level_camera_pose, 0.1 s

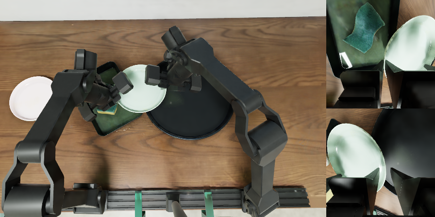R 7 672 308, -35 94 1, 94 35 -2, 23. L -161 670 259, 29 94 20, 79 -35 50, 1. Camera 781, 0 95 33, 100 0 0
R502668327465594501594535498023 L460667315529594520579465550001

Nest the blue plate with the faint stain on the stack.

R502666327465594501594535498024 L460667315529594520579465550000
